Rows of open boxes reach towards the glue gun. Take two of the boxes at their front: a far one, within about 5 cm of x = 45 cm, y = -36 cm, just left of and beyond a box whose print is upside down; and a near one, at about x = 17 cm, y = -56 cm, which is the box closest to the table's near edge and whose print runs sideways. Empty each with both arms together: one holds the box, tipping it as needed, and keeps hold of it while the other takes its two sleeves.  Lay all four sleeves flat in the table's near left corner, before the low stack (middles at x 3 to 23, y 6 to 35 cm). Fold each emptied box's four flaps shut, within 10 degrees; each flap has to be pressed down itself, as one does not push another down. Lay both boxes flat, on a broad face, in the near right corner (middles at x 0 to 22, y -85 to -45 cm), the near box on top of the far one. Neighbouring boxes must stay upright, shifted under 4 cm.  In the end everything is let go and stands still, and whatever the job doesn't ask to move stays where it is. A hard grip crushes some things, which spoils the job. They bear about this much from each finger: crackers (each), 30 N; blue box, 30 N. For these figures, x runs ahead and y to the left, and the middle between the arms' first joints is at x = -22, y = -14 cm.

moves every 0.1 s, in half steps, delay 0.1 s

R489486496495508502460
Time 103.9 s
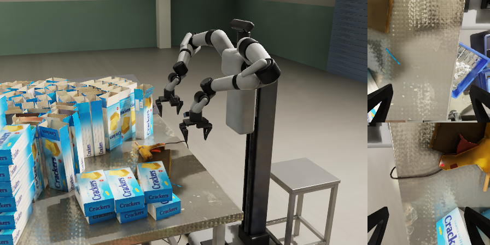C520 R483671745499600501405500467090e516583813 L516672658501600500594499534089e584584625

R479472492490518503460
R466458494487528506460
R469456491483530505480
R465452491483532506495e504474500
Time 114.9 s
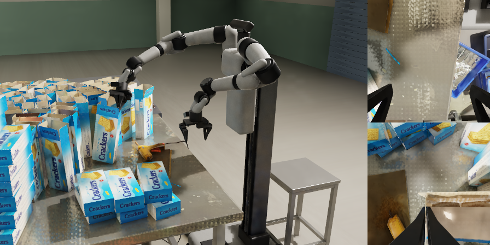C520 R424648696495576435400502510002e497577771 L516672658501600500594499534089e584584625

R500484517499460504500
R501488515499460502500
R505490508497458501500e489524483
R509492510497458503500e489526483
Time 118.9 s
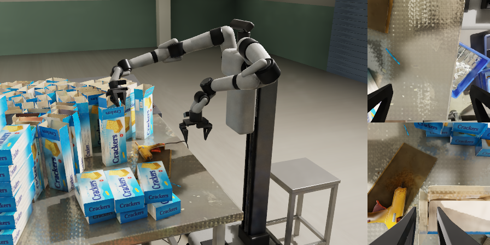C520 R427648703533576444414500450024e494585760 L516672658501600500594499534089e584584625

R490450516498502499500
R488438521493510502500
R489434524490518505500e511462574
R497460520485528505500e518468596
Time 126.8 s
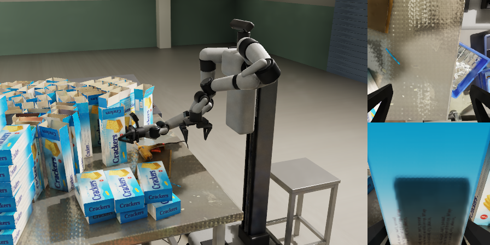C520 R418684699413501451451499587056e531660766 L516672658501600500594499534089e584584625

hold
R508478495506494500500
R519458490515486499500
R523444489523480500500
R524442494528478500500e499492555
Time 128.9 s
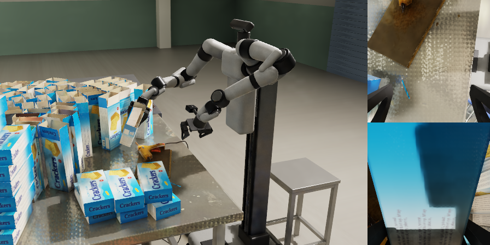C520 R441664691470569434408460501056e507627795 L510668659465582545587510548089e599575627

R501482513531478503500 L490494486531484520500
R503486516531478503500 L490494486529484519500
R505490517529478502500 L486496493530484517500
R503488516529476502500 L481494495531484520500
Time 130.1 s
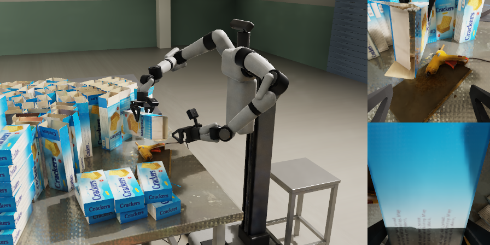C520 R452662699498598481424486436056e497601787 L497665667430523568571506571089e592596624

R500492504515486501500 L475496504517490511500
R501492503515488501500 L476500506516490508500
R499490502512490502500 L482500504514490507500
R496490499508492503500 L485498494509492503500
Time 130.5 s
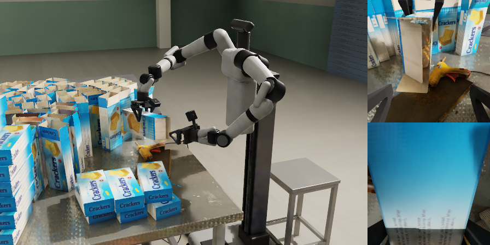C520 R453662700500600491430493429056e496598784 L494665670427511568568504573089e590603624

R496492500506494502500e498474489 L487500495508492503500
R497494501508494503500e499472487 L485498494508492503500
R499490497506492502500 L486500497509494503500
R496486494506492502500 L486500497509494503500
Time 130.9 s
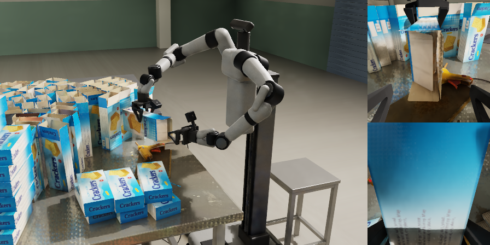C520 R454663701500600497433498426056e495595782 L492665671425505566567502575089e589607624

R498490499506494500500 L486500497509494503500
R498494499506496502500 L490500498508494503500
R496494500e501480492 L494500493504494501500
R494494500e500480494 L495500492
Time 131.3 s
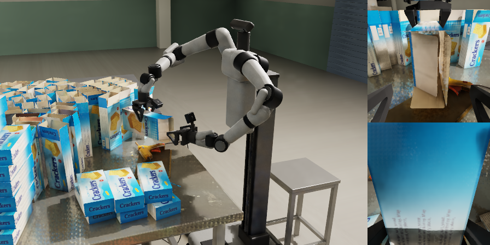C520 R455662701501600500436501424056e495594781 L491665672424500566566500576089e588610625

R491490497 L493500489
R491490495 L493500489
R496492494 L493500489
R495492496 L496500494
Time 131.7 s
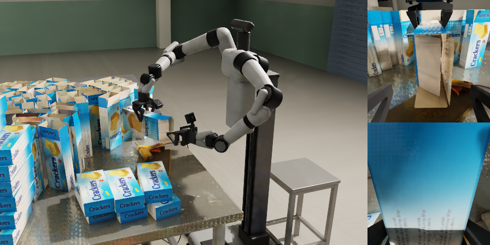C520 R455662701500600501436501423056e495592780 L490665671424500565565501576089e588610625

R495494496 L497498497
R497496497
hold
hold
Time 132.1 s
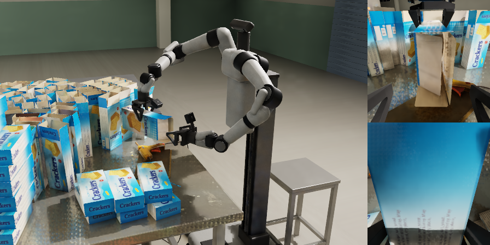C520 R454661701499600501436500423056e495591780 L490665671423500564564500577089e588610625

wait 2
R500492500503500503500 L490510509498502495500
R503486499507500509500 L480518518496502492500
R504474500516500519500 L473522528501502498500
R508464496523500525500 L470524534505502504500
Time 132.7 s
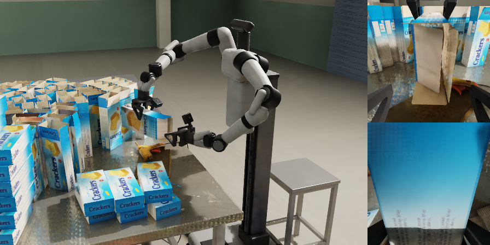C520 R454659701495600504435500424056e495589778 L487667673423503564564499577089e586612625

R512454490525498531500e507434453 L473520533509502510500
R511450487526498533500e512426445 L476514530513502516500
R510446484526500533500 L488508521520502522500
R513448481525502535500 L496506516524502528500
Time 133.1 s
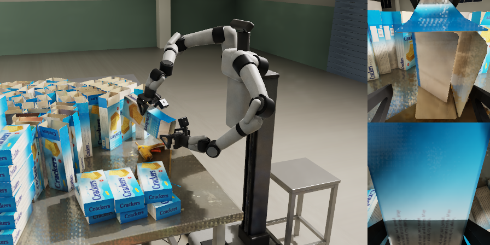C520 R457651699476595521437501423056e497578770 L482670677423491564564499577089e582623629

R514458484524500532500 L500506513524502526500
R519466484522500527500e531440426 L500506513523502525500
R508472490516502521500e533446440 L498502512516502519500
R503476491509500516500 L499504508511500510500
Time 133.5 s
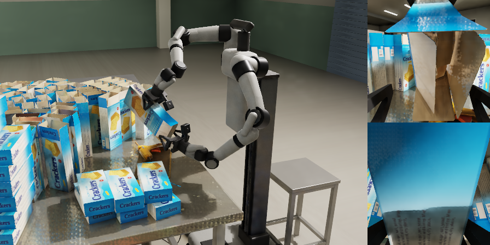C520 R461644696459584536436502423056e501569758 L481670679428468561565499576089e580637637

R500488496503500510500 L502500505504502506500
R497502508
R497504508e516480485
R497502508e520474482
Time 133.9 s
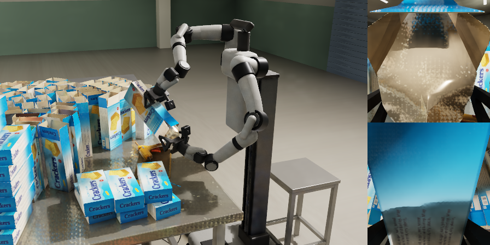C520 R462642694455581537437500422056e503565753 L481671680429463560565498576089e580640640

R490506509496502494500 L501498498494500493500
R483514511488502487500 L503498499487500484500
R476534523481502476500 L506498496479502477500
R476546530477502470500 L506498489474502473500
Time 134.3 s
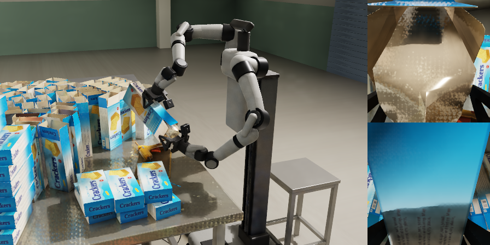C520 R460643694460586532437499422056e503564756 L481671680426471561565497576089e581636636

R476550530474504467500 L506498489471500470500
R480552527474504467500 L506496489471500470500
R486554520476502468500e487536546 L506494489472500471500
R487556519476504468500e489536541 L506494489472500471500
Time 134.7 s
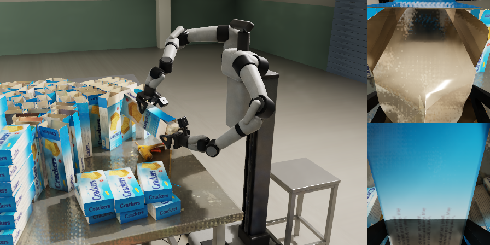C520 R456651698480597516437500422056e499571768 L482671679424499565565497576089e582620628

R493544514481504476500 L509482486474500473500
R497530509487504484500 L511472481478500479500
R499520504489502490500 L510470478483498483500
R499510497492500493500 L508484484489498490500
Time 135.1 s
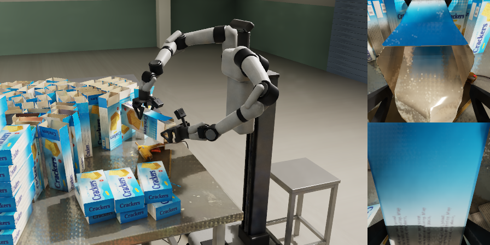C520 R454659701495600506436501423056e497577773 L483667677426522564565498576089e584605624

R501508498495500496500 L508488490492500493500
R502506501495502496500 L510492491495498492500
R502506501495502496500 L509488493495498492500
R500506500 L507490492494500493500
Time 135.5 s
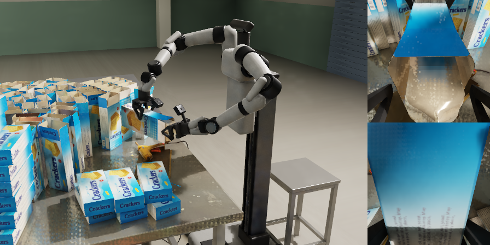C520 R454660700497600503437500422056e497578774 L485664676428530562565498576089e586599624

R501506498 L507492492495500496500
R501504498497502497500 L507492494496500494500
R501504498 L508494496496500492500
R501504498495502496500 L508492496496500494500
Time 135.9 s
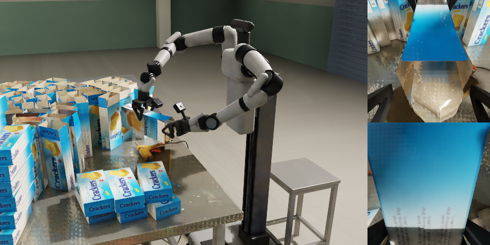C520 R454660701498600502437501423056e497578774 L485662674428534561564498577089e587595624

R501504496 L507498498497500497494
L506502500499500497494
L506504502501500498489
L506504502501500498489
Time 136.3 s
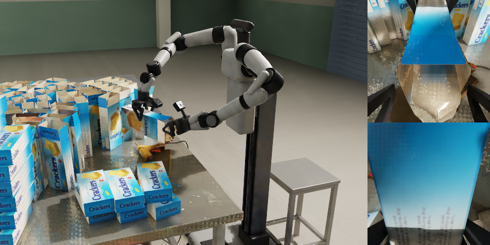C520 R454661700499600501436500423056e497578774 L485661674428535560564499577081e588594624

L506504502499500497489
L506504500499500497489
L504500500500500500489
L501500498500500500489
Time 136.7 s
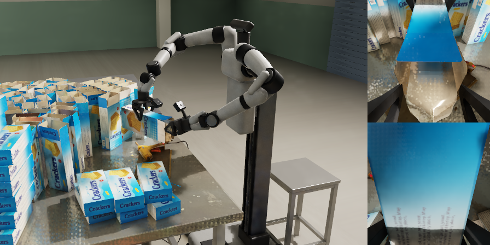C520 R454661700499600500436500423056e497578774 L486662674429536560564498577063e588593624

L500500500500500500489
L500500500500500500489
L500500500500500500489
L500500500500500500489
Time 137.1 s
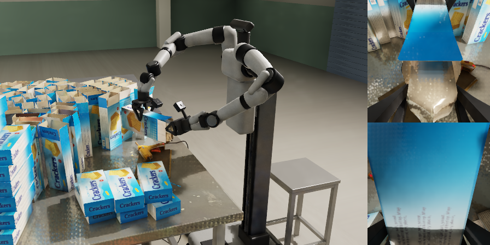C520 R454661700499600500436500423056e497578774 L486662674429536560564498577051e588593624

L500500500500500500489
L500500500500500500494
L500500500500500500494
L500500500500500500494
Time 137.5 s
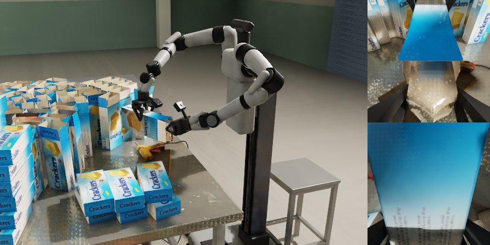C520 R454661700499600500436500423056e497578774 L486662674429536560564498577049e588593624

L500500500500500500505
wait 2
L512498492
L521498482
L538498467
R491500507 L548500456
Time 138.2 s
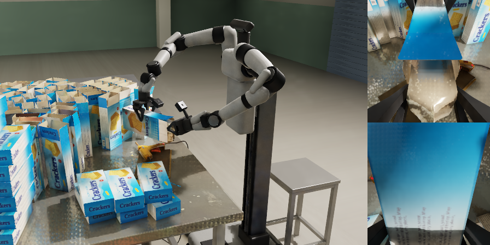C520 R456661699501600499437500422056e497579774 L488661673429535561564498576049e590591624

R485500512 L559506445
R481498516502504505500 L564512443497500497505
L541508464
R508498490 L540506466
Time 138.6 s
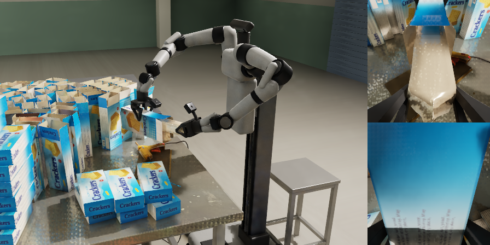C520 R453661702500600500435500424056e497579775 L498660664429535560564499577048e596585625

R505498493 L549504459
R502498494 L541506464
R502498494 L543506465
R501498496 L551502461
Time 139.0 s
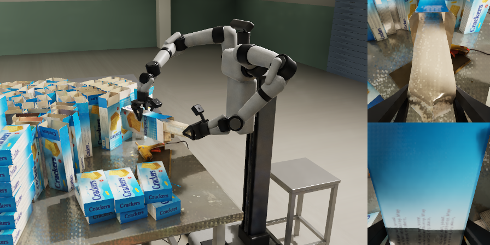C520 R454661701500600500435500424056e497579775 L506660657429535561565499576048e600580626

L543506465
L541506464
L549502460
L543506465
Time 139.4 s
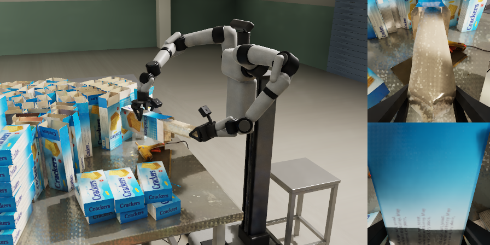C520 R454661701499600500436500423056e497579775 L514660650429535561565499576048e602577627

L543506465
L549500460
L543504465
L544508461499496497500
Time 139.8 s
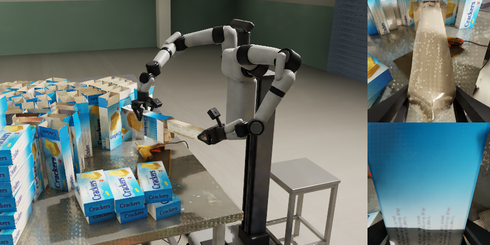C520 R454661701499600500436500423056e497579775 L523660643429536561565499576048e604575629

L551506461
L543510469
L529532479501488498500
L520546492502480501500
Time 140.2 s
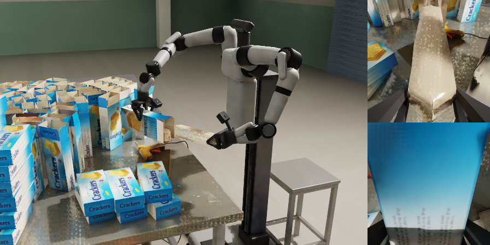C520 R454661701499600500436500423056e497579775 L531662636427536558562499578048e605575629

L514570503501474498500
L503574514500474500500
L492558516501478503500
L496562518502478501500
